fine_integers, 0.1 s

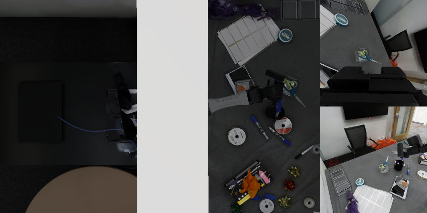R 609 96 243, 77 16 -62, 62 -42 66, 12. Camera 4 51 2004, 0 0 -100, 100 -1 0
60920,9634,24264,21103,14524,11483,1180

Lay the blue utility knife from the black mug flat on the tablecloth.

58444,9390,26266,20310,14709,11599,0
